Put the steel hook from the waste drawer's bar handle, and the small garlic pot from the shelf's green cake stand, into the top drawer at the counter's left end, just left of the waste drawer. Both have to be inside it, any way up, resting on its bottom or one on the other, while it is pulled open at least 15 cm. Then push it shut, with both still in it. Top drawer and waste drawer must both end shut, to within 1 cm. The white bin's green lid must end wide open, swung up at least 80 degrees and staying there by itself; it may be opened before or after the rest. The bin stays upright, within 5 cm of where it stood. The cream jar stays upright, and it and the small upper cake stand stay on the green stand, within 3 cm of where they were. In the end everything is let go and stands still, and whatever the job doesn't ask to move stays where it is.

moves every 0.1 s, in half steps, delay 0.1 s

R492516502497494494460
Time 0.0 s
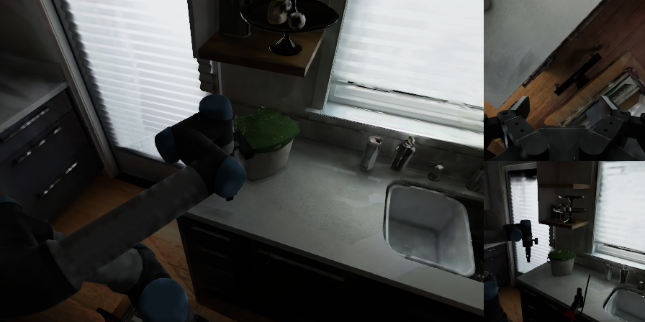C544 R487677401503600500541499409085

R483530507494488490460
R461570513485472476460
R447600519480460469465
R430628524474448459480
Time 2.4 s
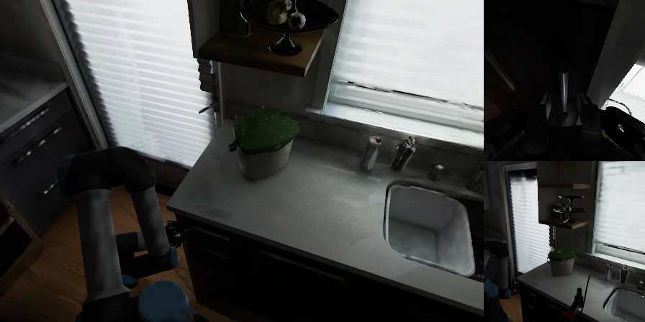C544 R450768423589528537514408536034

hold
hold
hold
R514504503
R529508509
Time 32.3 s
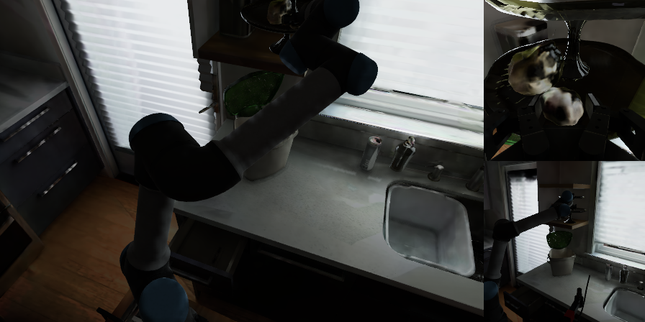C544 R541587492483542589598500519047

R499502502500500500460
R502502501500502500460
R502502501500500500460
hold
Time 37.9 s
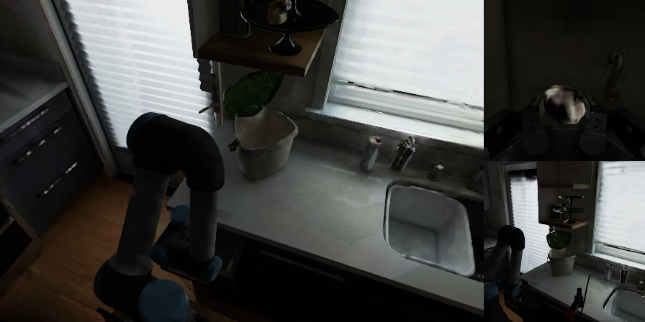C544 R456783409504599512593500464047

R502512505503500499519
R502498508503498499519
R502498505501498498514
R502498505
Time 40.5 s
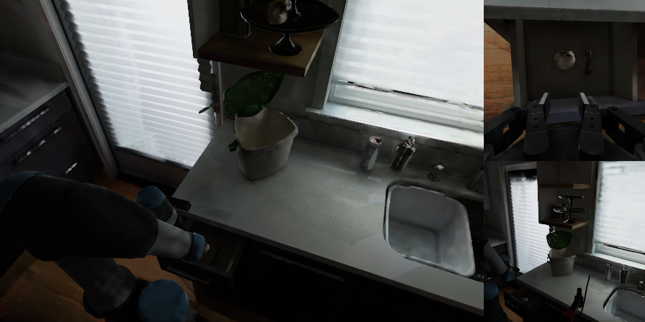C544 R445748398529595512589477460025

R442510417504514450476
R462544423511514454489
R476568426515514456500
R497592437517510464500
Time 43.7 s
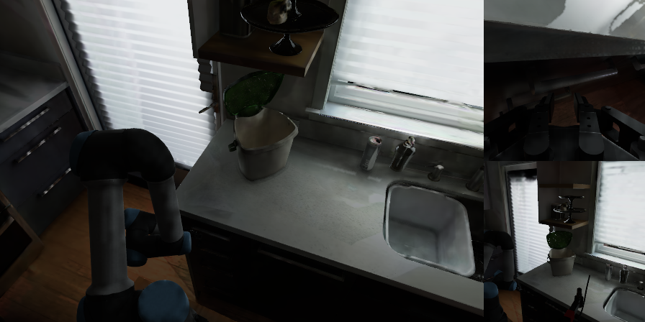C544 R454771421573565519561449440038

R451448447500500500540
R464462461500500500535
R475472471500500500523
R488486484500500500511
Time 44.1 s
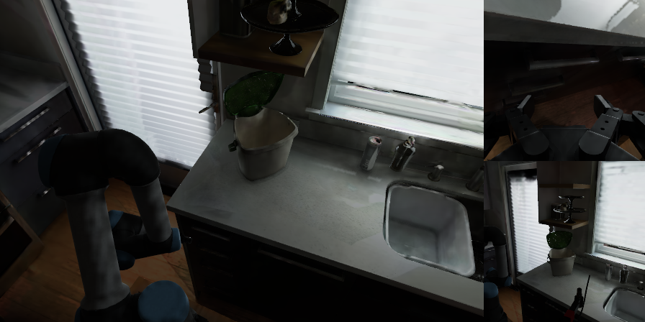C544 R447763413574565519561449440085

R494494490
R500500496
hold
hold
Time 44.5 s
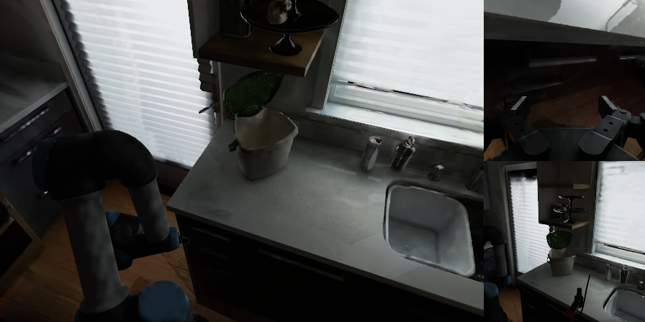C544 R446762412573565519561449440085

hold
hold
hold
hold
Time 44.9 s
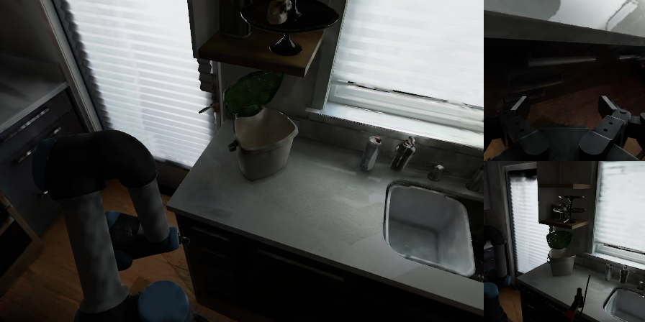C544 R446762412573565519561449440085

hold
hold
hold
hold
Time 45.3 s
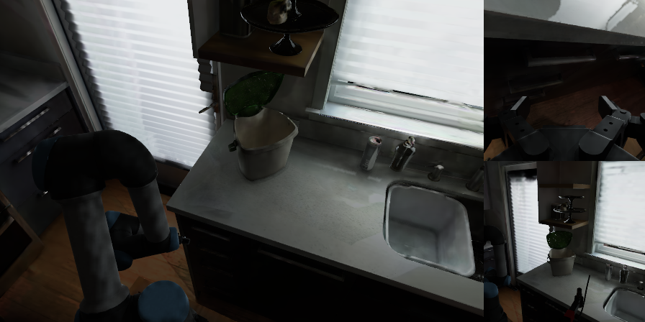C544 R446762412573565519561449440085

hold
hold
hold
hold
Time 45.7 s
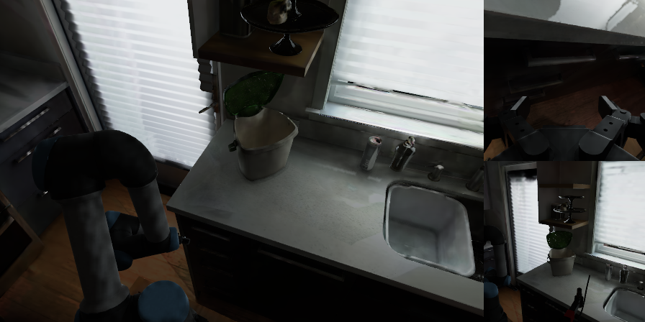C544 R446762412573565519561449440085

done
